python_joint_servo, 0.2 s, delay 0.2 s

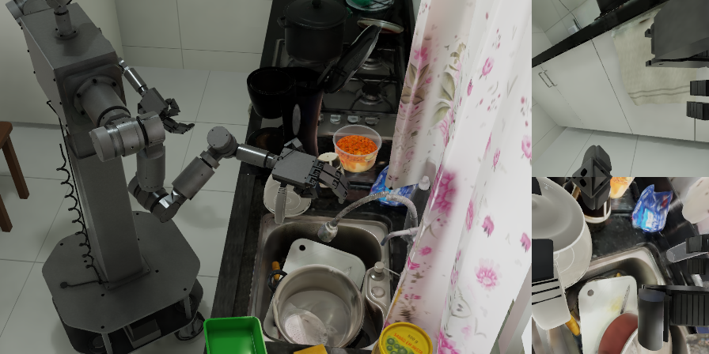R joints -92 101 -106 120 91 69 73, 504 -542 160, 51 11 -85, -7 99 9, 121, tips -60 -29 152, -100 -166 147, -77 -188 143, -6 -90 63. L joints -107 -70 -151 3 -32 -80 53, 448 389 -170, 81 35 -47, 35 -93 -9, 122, tips -62 50 146, -92 188 127, -71 214 122, -11 105 32. Torso joints 139. Base. Head -40 50. Camera -358 -1686 1516, 37 63 -68, 86 -51 0
right.servo_j([-1.606, 1.758, -1.852, 2.095, 1.592, 1.199, 1.272])
right.gripper.move(0.121)
right.move_thumb(-0.060, -0.029, 0.152)
right.move_index(-0.100, -0.166, 0.147)
right.move_middle(-0.077, -0.188, 0.143)
right.move_ring(-0.006, -0.090, 0.063)
left.servo_j([-1.876, -1.221, -2.641, 0.046, -0.550, -1.392, 0.926])
left.gripper.move(0.122)
left.move_thumb(-0.062, 0.050, 0.146)
left.move_index(-0.092, 0.188, 0.127)
left.move_middle(-0.071, 0.214, 0.122)
left.move_ring(-0.011, 0.105, 0.032)
torso.move(0.139)
base.move(0.000, 0.000, 0.000)
head.move(-0.697, 0.872)

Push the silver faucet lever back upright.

right.servo_j([-1.561, 1.705, -1.772, 2.061, 1.727, 1.175, 1.236])
right.gripper.move(0.124)
right.move_thumb(-0.060, -0.030, 0.152)
right.move_index(-0.100, -0.165, 0.147)
right.move_middle(-0.077, -0.187, 0.143)
left.gripper.move(0.124)
left.move_thumb(-0.061, 0.050, 0.146)
head.move(-0.695, 0.872)
